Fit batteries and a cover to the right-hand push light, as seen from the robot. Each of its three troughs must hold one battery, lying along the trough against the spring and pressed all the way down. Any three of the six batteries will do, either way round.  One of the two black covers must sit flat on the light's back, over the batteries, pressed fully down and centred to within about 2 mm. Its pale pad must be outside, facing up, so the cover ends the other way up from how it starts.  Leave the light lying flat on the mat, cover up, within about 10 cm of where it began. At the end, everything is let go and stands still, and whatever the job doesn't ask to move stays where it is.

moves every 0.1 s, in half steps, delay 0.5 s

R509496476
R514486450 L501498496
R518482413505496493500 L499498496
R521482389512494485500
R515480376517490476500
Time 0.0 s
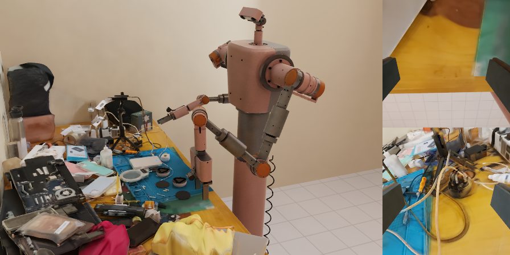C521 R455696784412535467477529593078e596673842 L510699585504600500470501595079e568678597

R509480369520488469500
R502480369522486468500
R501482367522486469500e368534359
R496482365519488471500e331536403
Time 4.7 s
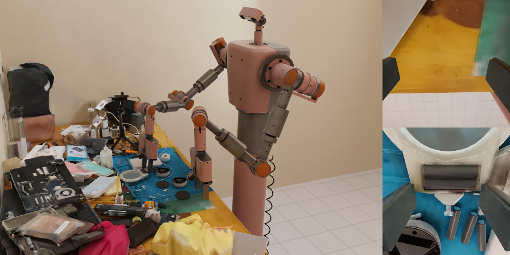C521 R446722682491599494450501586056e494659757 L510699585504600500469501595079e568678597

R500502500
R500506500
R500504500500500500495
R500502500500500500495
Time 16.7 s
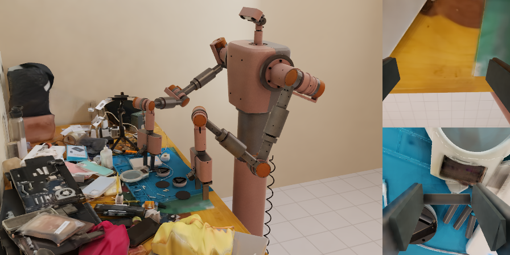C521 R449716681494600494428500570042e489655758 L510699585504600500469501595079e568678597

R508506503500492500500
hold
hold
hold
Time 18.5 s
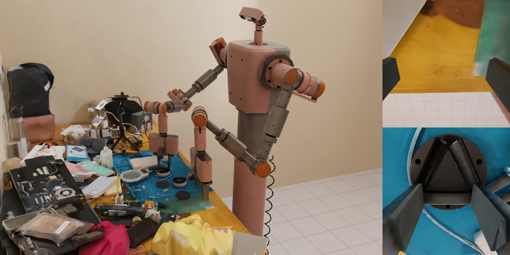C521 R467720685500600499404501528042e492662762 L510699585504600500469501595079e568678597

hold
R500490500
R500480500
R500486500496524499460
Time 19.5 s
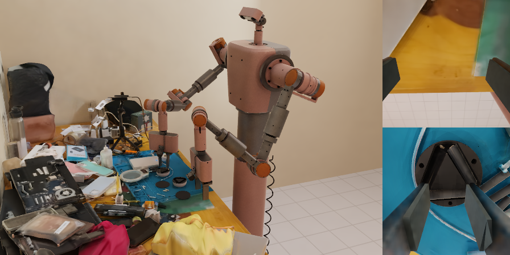C521 R468718684500600497408502540023e493663762 L510699585504600500469501595079e568678597

R499504502489580494500
R501504503489570494500
R502502501491560495500
R502502501493546495500e509512512
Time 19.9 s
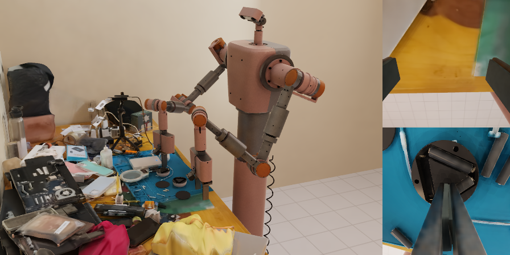C521 R468718684501599489449510585000e498668765 L510699585504600500469501595079e568678597

R503500499495536496500e497506514
R500500500498518499500
hold
hold
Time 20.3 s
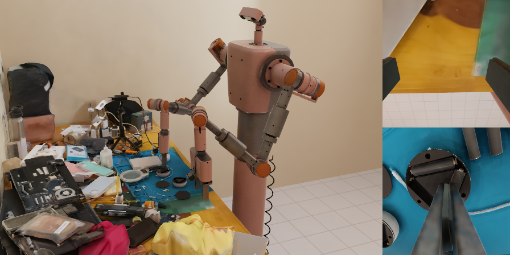C521 R467719685497598482505518598000e503673768 L510699585504600500469501595079e568678597

hold
hold
R497516503
R494530506
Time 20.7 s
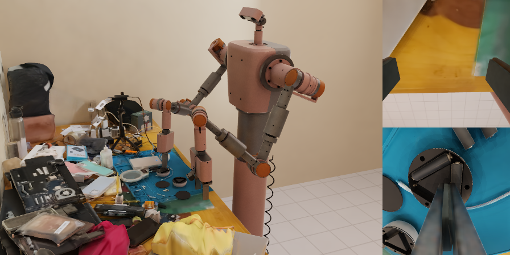C521 R468719684495598480527521594000e504675769 L510699585504600500469501595079e568678597

R496522505
R499508504e489498507
Re489498507
hold
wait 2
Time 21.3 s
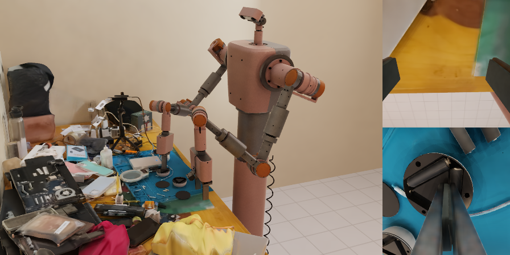C521 R467721685495598479527522594000e504675770 L510699585504600500469501595079e568678597

R499488502
R499476502
R506480500504478501514
R510486497505458504507e462482510
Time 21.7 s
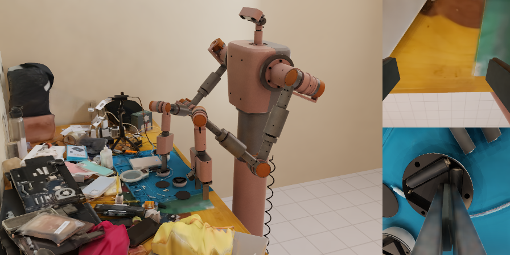C521 R467721685495598479527522594000e503675771 L510699585504600500469501595079e568678597

R529488497504440508500e460482516
R543492498507426511500
R563496497507424509509
R576498495507424509509
R582502496507424509508
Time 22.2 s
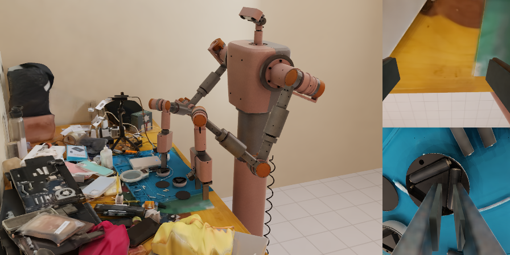C521 R468719685496598480516520597008e501674771 L510699585504600500469501595079e568678597

R585506494507422509505
R574508495507426509500e490486488
R563510497507430509500e492486487
R545512499506444506500
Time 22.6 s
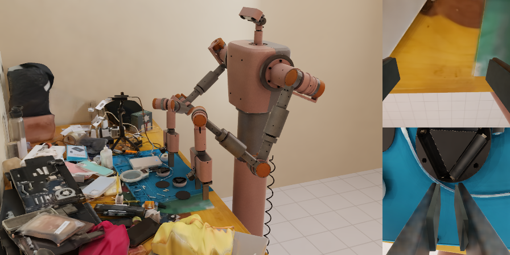C521 R478718685499599483462515591013e496671772 L510699585504600500469501595079e568678597

R532512501505458504500
R516518502501478503500
R506526502e520518503
R502518501e519514500
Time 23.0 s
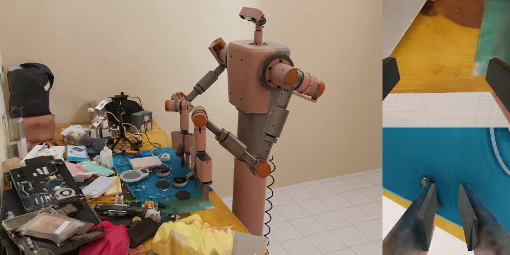C521 R494719684501599489417507555019e495670770 L510699585504600500469501595079e568678597

R504506499
hold
hold
R499500496
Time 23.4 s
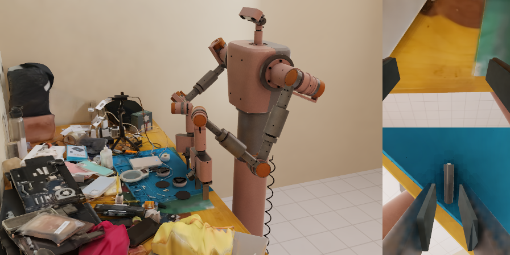C521 R500722684501600491405504532019e495669769 L510699585504600500469501595079e568678597

R501500492
R498508493
R493516495
R492516497
R494512498
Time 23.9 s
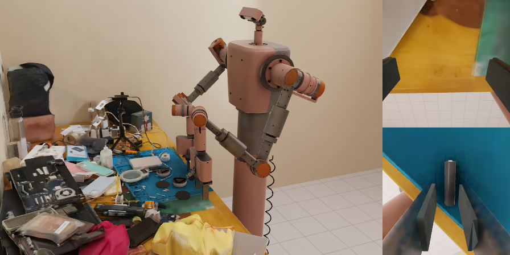C521 R500724684501600491405504532019e497671770 L510699585504600500469501595079e568678597

R498506499e511506498
Re511506498
hold
hold
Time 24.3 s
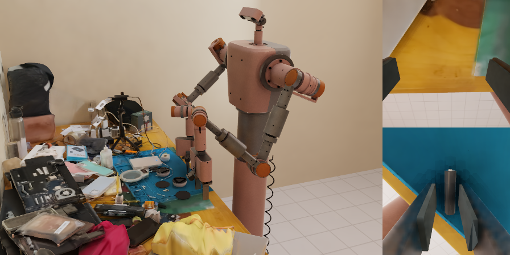C521 R499725682501600491405504532019e497671769 L510699585504600500469501595079e568678597

hold
R500500500500500500495
R500500500500500500495
R500500500500500500493
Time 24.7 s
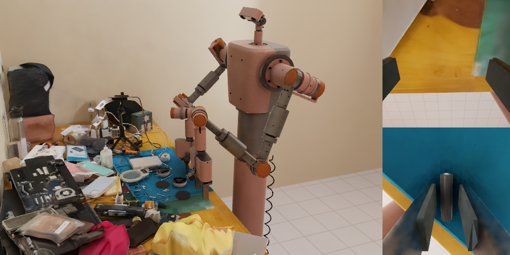C521 R499727682501600491405504532019e498671769 L510699585504600500469501595079e568678597

R500500500500500500493
R500500500500500500495
R500500500500498500495
R500500500500500500495
R500500500500500500495
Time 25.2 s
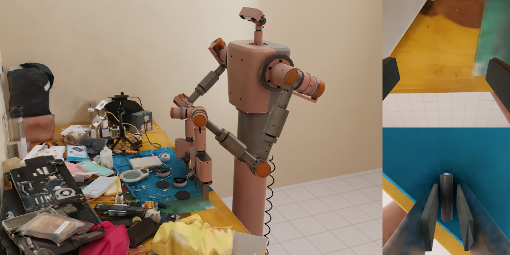C521 R499727682501600491405504532016e498672769 L510699585504600500469501595079e568678597

R498476499500500500506 L489496524501498503500
R496452499 L477490547502494505500
R456450493502520501500 L465488573502494507500
R417460487501540503500 L458486587503494510500
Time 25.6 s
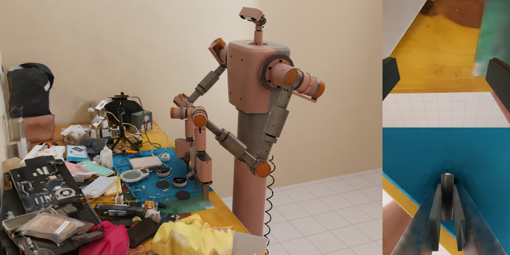C521 R499727682501600491405504532009e498671769 L510699585504600500469501595079e568678597

R401476486501540504500 L454486592504494508500
R398490487501536503500 L454488592502494507500
R412500490501534503500 L456488593502496507500e476494536
R429506491501532503500 L458490593504496508500e480492525
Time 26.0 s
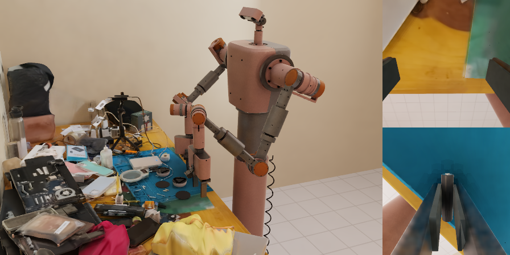C521 R498722683501600491406503533009e497670768 L508699589502600501467500594079e566678600

R453510494502522501500 L457492591502496507500
R469514497500514500500 L457494591502494507500
R485508499500506500500 L460498583504494508500e485492518
R496502501 L465500573504496508500e489492500
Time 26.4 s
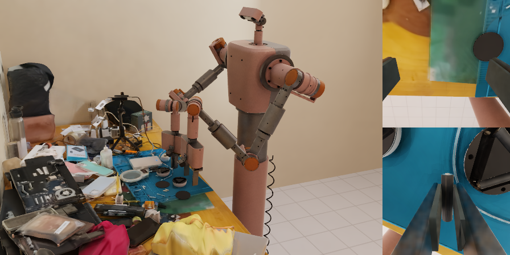C521 R478717680496600493420501561009e492663764 L498695609496600502460496592079e559678613

L478504549501500504500
L483504534499498504500
L491502518e495494485
L497500508e497494478
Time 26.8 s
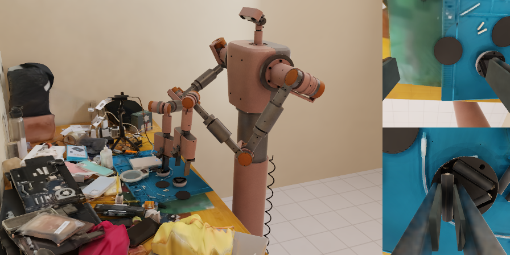C521 R469719679495600495430500572009e491660761 L489694628490599504456492589079e555676620

hold
hold
hold
hold
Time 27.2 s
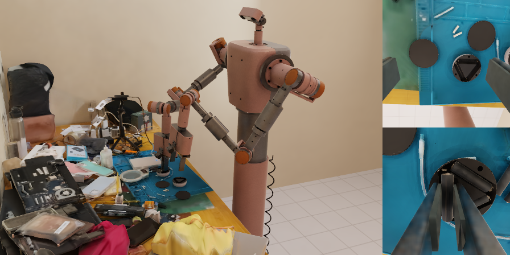C521 R468719679495600495430500572009e491660761 L484694638486599504454490588079e554675621

R499508502
R499514504499500502500
R499508502
hold
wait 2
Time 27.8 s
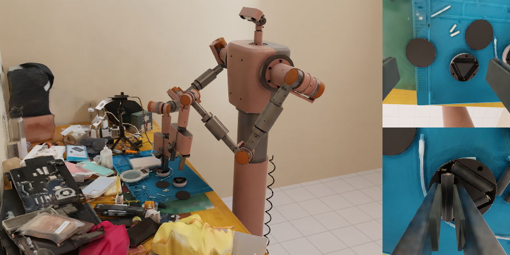C521 R468719679495600495430500572009e491660761 L484694638486599504454490588079e553675619

R500500500500502500514
R500502500500502500507
hold
hold
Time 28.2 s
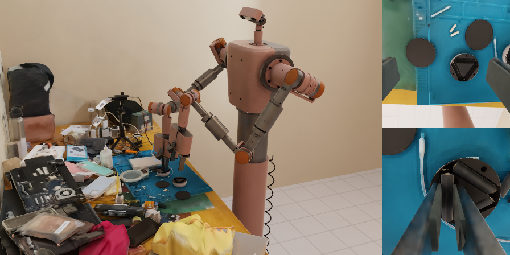C521 R468721679494600494430500572009e491661761 L484694639486599504454490588079e553675619

hold
hold
hold
R500488500
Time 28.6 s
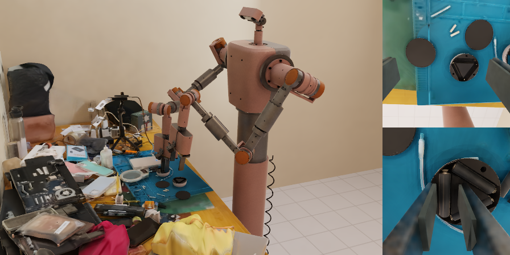C521 R468721679494600494431500572018e491661761 L484694639486599504454490588079e553675619

R500478500
R503488499492498487483
R506498496487498472483
R503502497487502472500
R503504499490502475500
R502502501495500485500
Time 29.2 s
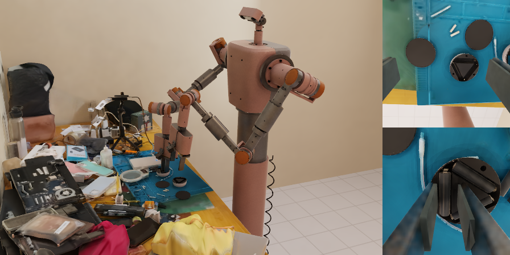C521 R468720679494600494431500572017e491661762 L484694639486599504454490588079e553675619

hold
hold
hold
hold
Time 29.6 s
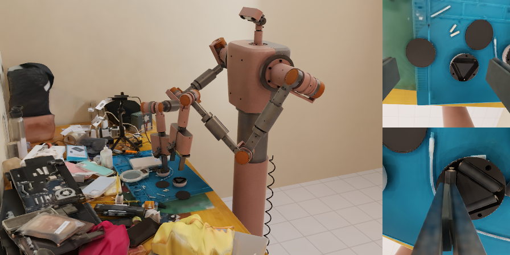C521 R469718678508599488431515571000e490661763 L484694639486599504454490588079e553675619

R504514495
R509528493
R508520496
R504506501
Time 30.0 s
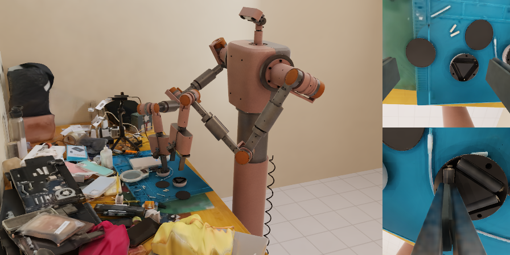C521 R469719679514598485432520571000e489661764 L484694639486599504454490588079e553675619

hold
hold
hold
R500486500 L486512514499492496500
R500472500 L473524528501484492500
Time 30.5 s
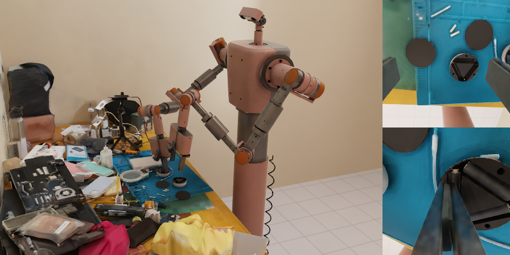C521 R470721677515598484433522571000e490661764 L484694639486599504454490588079e553675619

R499450515504488506520 L459546543500478489500e471478509
R495432526505474510520 L449560552498474489500e466472507
R487428553507464515540 L451570548498478489500
R484428575509460516540 L454570545498478489500
R485442577507462515538 L465564538498478489500e467468514
R487454572507466515520 L474554531500480489500e468468499
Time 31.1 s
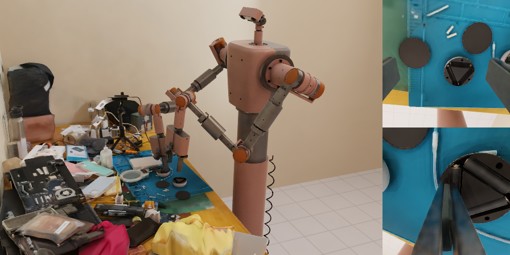C521 R471719678514598486431520570006e489661764 L480698642490599503446492584079e551673623

R490468558506472513500 L485542514500492494500
R492478546505474510500e495506519 L491532507
R496488524504486506500e504508506 L497516503
R501496504 L499504502e495494485
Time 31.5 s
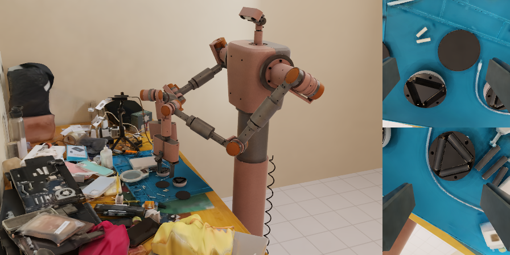C521 R469704689507600494413509549066e483658768 L470713652498600501431498572079e545668627

Le495494483
hold
hold
hold
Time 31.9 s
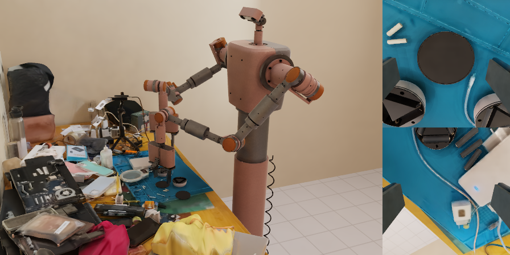C521 R467698701500600499405500530078e479657775 L467721655501600500426501567079e541664627

hold
hold
L502512501497498501500
L503522499
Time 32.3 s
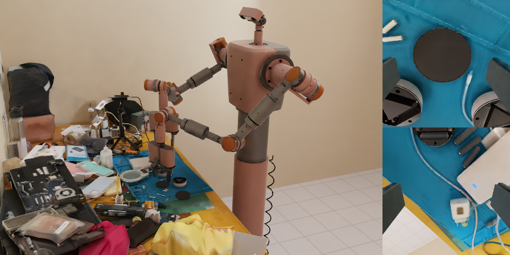C521 R467698701500600500404500530078e479658775 L467720656501600501427500568079e540664625

L503526499e497496473
L501526498e493490466
L500522494
L499516496
L500510500
L500506500e491488478
Le491488478
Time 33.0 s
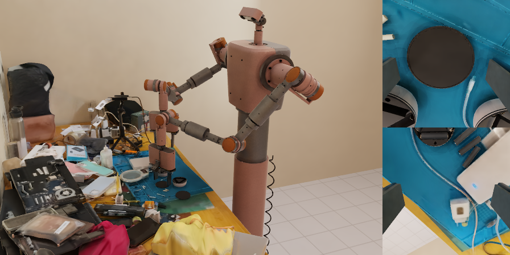C521 R467698701500600500405500530078e479658775 L467725656500600500426500567079e541664623

L499500496
hold
hold
L500500500500500500495
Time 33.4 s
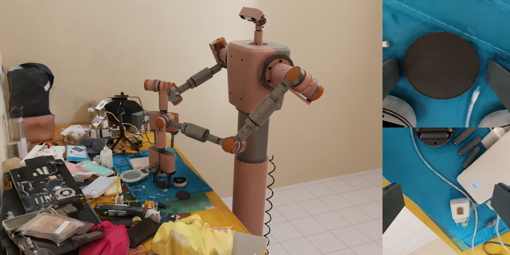C521 R467698701500600500405500530078e479658775 L467727656500600500426500567079e540663621

L500500500500500500495
L500500500500500500492
L500500500500500500492
L500500500500500500492
L500500500500500500492
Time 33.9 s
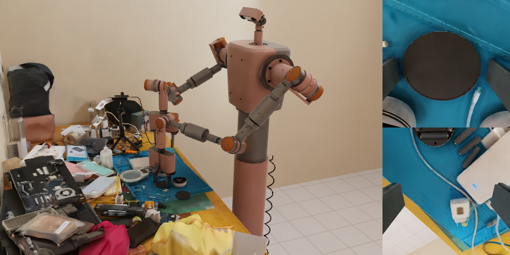C521 R467698701500600500405500530078e479658775 L467728656500600500426500567079e539662619

L500500500500500500492
L500500500500500500495
L500500500500500500495
L500476500500500500506
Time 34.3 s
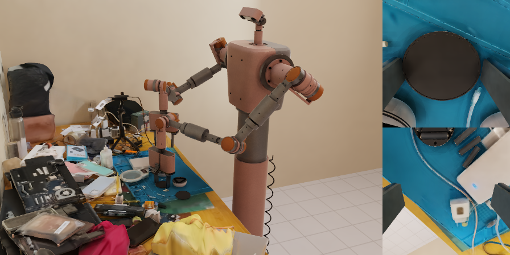C521 R467698701500600500405500530078e479658775 L467728656500600500426500567068e539662619

L500450500
R501496498487500493500 L503438503518496504500
R501492496475500487500 L508436507536492511500
R504486495462502480500 L514440507548488515500e551532423
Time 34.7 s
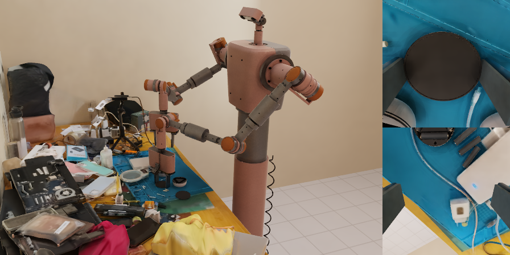C521 R467698701500600500405500530078e479658775 L467728656500600500426500567066e539662619

R507482492453502477500e532558558 L522446510552488514500e564538423
R512480490448500473500e544562556 L526444509554488515500
R516478485447502470500 L532444511555488513500
R519478481447502470500 L534446517555488513500
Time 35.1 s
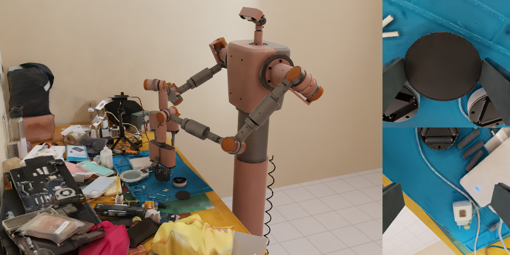C521 R468697700503600494404504529078e480660777 L467718657498600509425492566066e541662615

R521480478447502470500 L536448519557486514500
R521480476449502471500 L535450521556486516500
R525480473449502471500 L534454523555486513500
R527482472447502470500 L534458525555486513500
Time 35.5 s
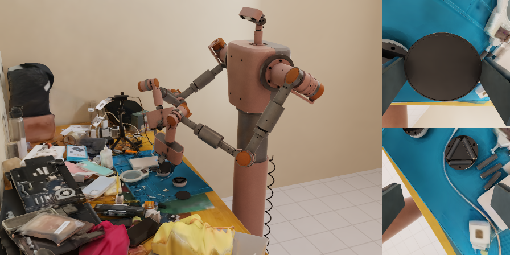C521 R470693698520590460408531523078e486670788 L472706660486588545422462550066e555672603

R527484472448502468500 L531460526557486514500
R525486471449502469500 L527468527555488511500
R523490470453500470500 L520472528552488510500
R518490473460500475500 L511478523543490509500
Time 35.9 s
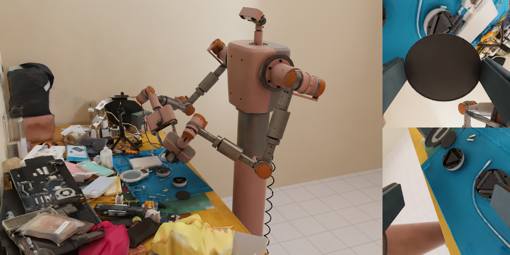C521 R474688693534566433415552508078e497680795 L478696664474565571424440526066e572682602

R517492476465502479500 L506486519538492507500
R515496476481502487500 L502490518524494504500e528506510
R516498474494500494500 L500494519513496500500e519502490
R510496484e497500501 L502498511
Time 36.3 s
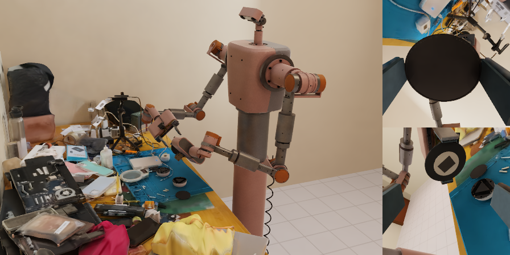C521 R479684686544523413429568481078e513687794 L485686670460524589432428489066e592691613

R504498495e492500510 L501500504
hold
hold
hold
